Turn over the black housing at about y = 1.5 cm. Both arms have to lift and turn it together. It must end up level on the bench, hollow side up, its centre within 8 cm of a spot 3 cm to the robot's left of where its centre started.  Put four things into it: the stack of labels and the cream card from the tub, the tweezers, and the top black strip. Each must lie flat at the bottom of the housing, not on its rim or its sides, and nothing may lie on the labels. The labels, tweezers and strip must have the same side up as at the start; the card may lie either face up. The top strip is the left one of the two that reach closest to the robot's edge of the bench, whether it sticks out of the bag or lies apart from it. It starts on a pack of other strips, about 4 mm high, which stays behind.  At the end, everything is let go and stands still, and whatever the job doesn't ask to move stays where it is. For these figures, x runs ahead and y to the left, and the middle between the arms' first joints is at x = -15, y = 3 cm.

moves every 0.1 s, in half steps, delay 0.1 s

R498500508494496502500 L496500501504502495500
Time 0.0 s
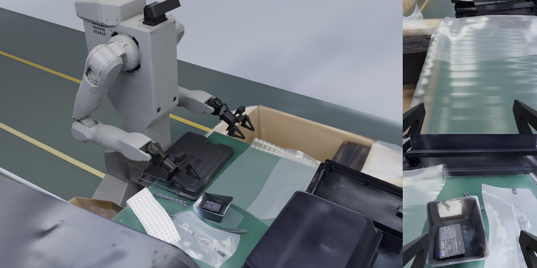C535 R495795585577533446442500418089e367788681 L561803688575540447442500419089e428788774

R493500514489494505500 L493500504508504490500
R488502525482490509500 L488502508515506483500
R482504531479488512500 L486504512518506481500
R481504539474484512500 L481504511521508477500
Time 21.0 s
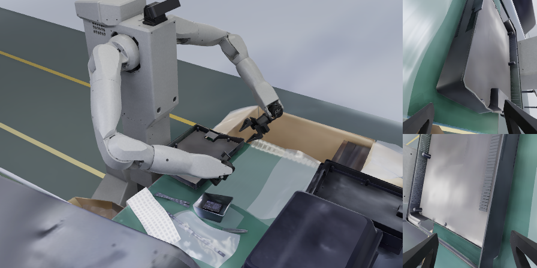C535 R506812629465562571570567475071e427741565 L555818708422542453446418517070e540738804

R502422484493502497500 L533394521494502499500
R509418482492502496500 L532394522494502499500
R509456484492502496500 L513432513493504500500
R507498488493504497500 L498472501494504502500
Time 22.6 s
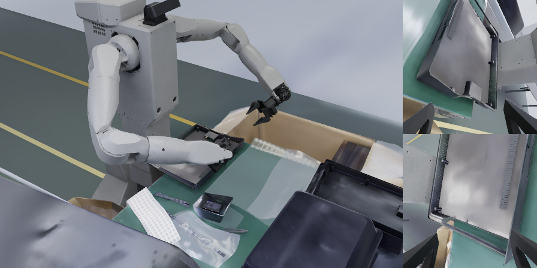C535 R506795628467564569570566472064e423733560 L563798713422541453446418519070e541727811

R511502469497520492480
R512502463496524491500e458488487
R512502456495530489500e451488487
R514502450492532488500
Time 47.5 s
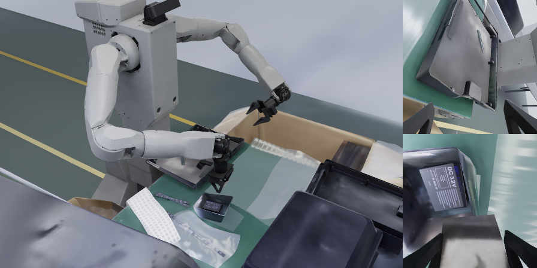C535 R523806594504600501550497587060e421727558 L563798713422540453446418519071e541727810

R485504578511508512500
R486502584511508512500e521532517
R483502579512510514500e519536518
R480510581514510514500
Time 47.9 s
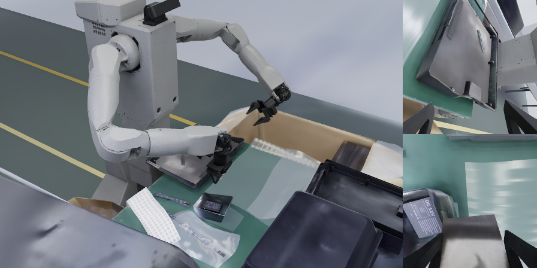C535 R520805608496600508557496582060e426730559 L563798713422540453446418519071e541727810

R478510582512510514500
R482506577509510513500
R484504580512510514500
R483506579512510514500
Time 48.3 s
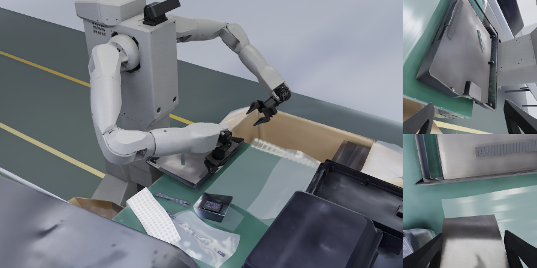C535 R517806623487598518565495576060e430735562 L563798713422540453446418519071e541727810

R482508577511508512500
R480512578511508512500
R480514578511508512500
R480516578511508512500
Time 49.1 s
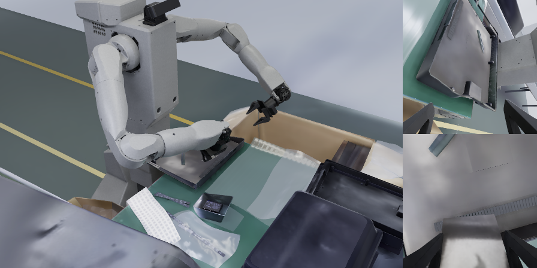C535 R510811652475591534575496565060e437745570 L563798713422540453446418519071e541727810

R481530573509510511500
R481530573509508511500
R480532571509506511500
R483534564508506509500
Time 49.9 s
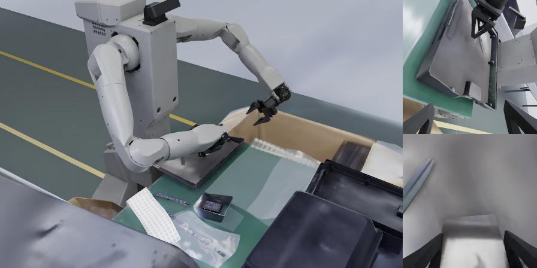C535 R505821675469583546582499557059e440757581 L563798713422540453446418519071e541727810

R496522515501500502500e492526520
R491522518
R493518514502500503500
R495514511
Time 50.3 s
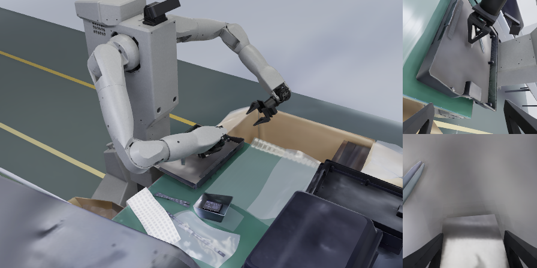C535 R505825677468583547583500556059e440760583 L563798713422540453446418519071e541727810

R495514511
R496514512
R495512511
R496508508500500500514
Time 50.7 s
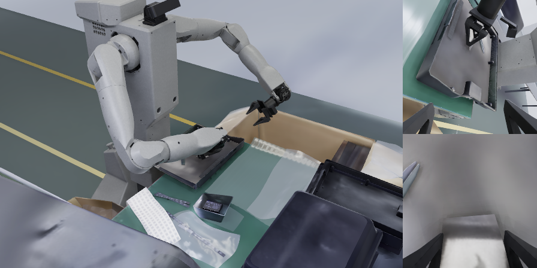C535 R504827679468582547583500556059e440762585 L563798713422540453446418519071e541727810

R498504504500500500514
R498502501500500500509
hold
R498502504
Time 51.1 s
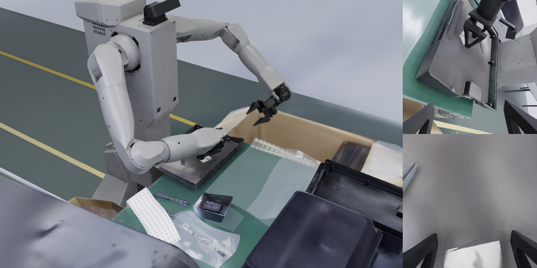C535 R504828679468582547583500556072e440762585 L563798713422540453446418519071e541727810

R497502502
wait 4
R506486491
R511472483
R514458459497496495495
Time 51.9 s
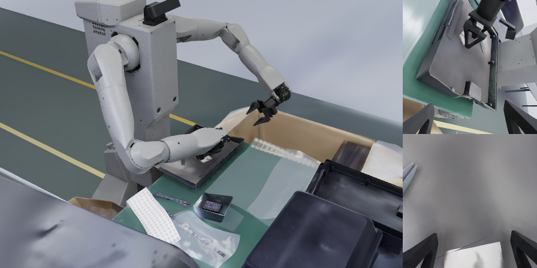C535 R504827679468582547583500556073e440762584 L563798713422540453446418519071e541727810

R515450440495494489495
R512456425493492486495
R507464421490492485500
R502468427491490487500
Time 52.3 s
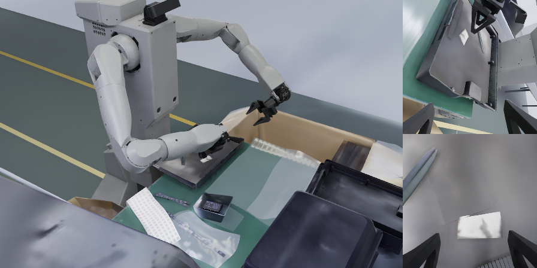C535 R507819669472586543580496560067e438756579 L563798713422540453446418519071e541727810

R501468430491490487500
R504468427490490485500
R504466427490490485500
R505470425492490484500
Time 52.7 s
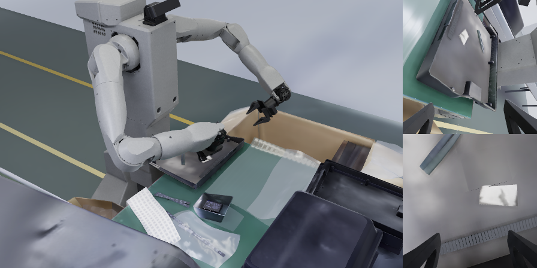C535 R507813656477590536575492566066e433749571 L563798713422540453446418519071e541727810

R504474423492490484500
R503478421490490485500
R504482420490490485500
R507484423491490482500
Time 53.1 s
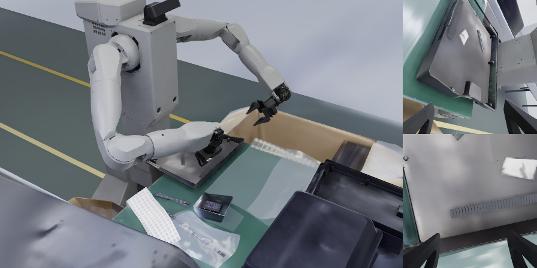C535 R507809641485594529568489573066e426742565 L563798713422540453446418519071e541727810

R507486423492490484500
R503490421490490485500
R506492419489490483500
R505494422492490484500
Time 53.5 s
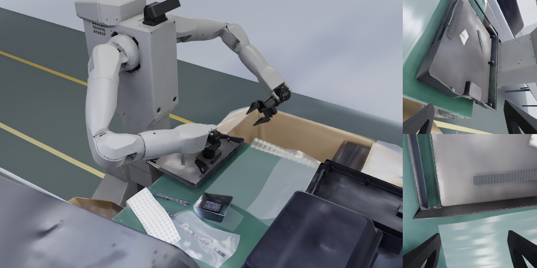C535 R508808626494597522560486579066e419737561 L563798713422540453446418519071e541727810

R505496422492490484500e455488490
R504496420490490485500e454490492
R500500425491492487500
R496508426492492488500
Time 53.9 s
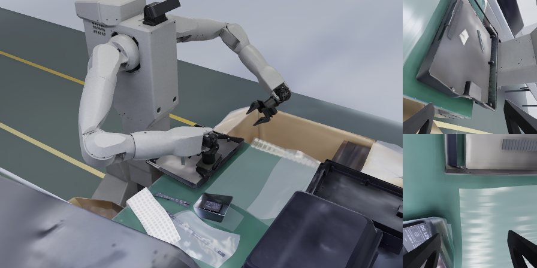C535 R511806611505599516551484585066e411734559 L563798713422540453446418519071e541727810

R499508423491492487500
R500504425492492488500
R498504451496496493500
R498508461497498495500
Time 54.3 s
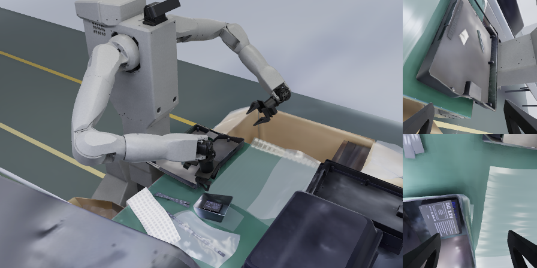C535 R511807598513598511544484588066e404732558 L563798713422540453446418519071e541727810

R500508464497496495500
R499508467e494484494
R500506471498500497500e497480492
R503500469
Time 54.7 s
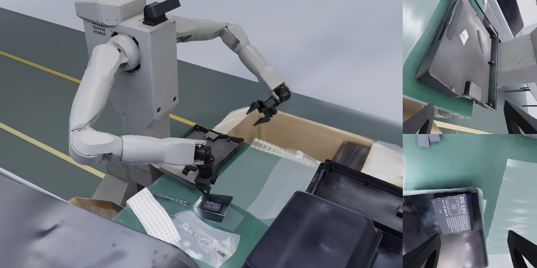C535 R511810593515598511541484590066e401730557 L563798713422540453446418519071e541727810

R507494471497500495500
R506498477
R501502483499498498500
R501502483
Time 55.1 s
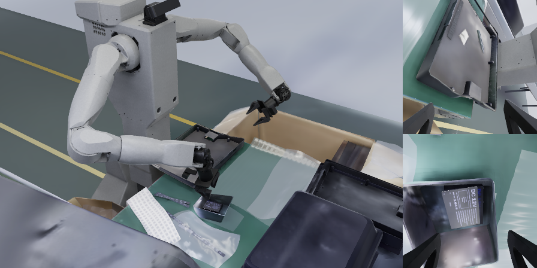C535 R512810588518598509540484590066e400728556 L563798713422540453446418519071e541727810

R499502481499498498500e502480492
R500500486e503480493
R504490488
R511486491
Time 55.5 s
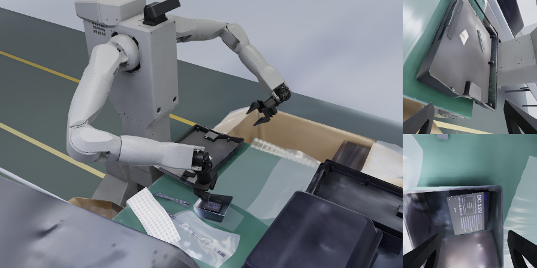C535 R511811587518598510539484591066e400727556 L563798713422540453446418519071e541727810

R503494493
R499500496
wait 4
R507514496
R511530495
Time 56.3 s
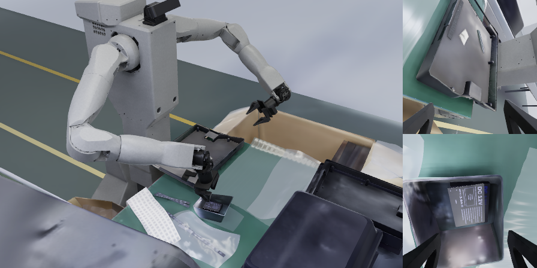C535 R512810586519598509539484591066e401726556 L563798713422540453446418519071e541727810

R516548494
R517560508
R513564513
R509562513
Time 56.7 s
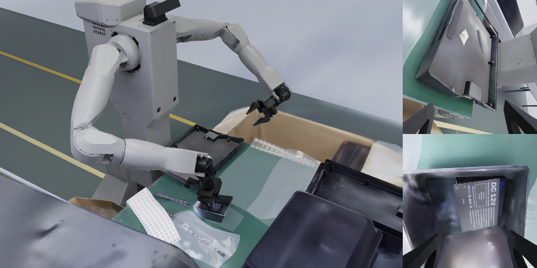C535 R515818583519598508540485591066e404729557 L563798713422540453446418519071e541727810

R508546512
R505534511
R504518509500500500495
R500508507500500500495
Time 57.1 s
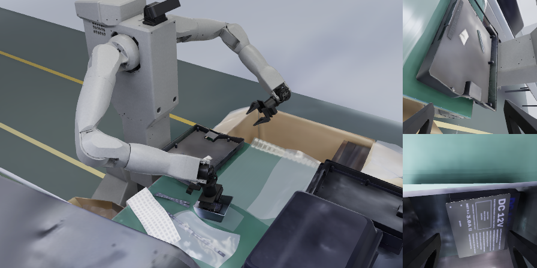C535 R516827584519598508540485591065e407733558 L563798713422540453446418519071e541727810

R500502507501500502492
R500502507501500502492
R500502507502500499492
R502502506502500499492
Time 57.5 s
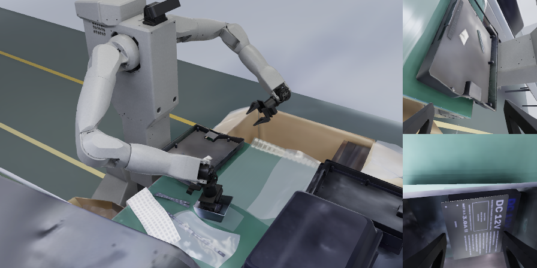C535 R517827584519598508540485590054e407734558 L563798713422540453446418519071e541727810

R498502504501500502492
R498502501500500500492
R500502500500500500492
R498502501500500500495
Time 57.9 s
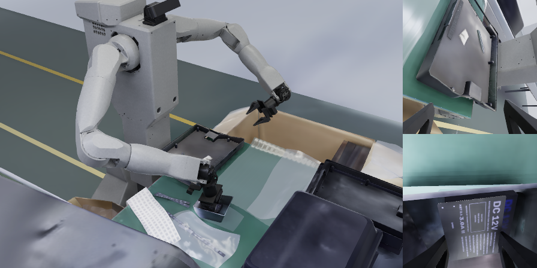C535 R517827585519598508540485590047e407734559 L563798713422540453446418519071e541727810

R499500503500500500495
R503496498500500500506
R507490496
R509474492
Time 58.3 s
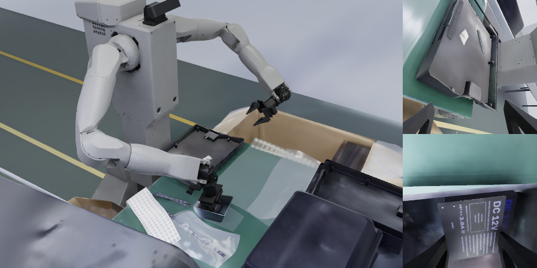C535 R517827585519598508540485590047e407734558 L563798713422540453446418519071e541727810

R511460488
R512432482
R507414481
R498408479
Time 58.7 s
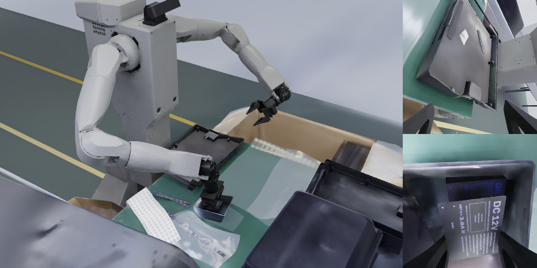C535 R518819584518598509540485590047e407731557 L563798713422540453446418519071e541727810

R492410481
R495444489
R500478493e496480493
R501496497
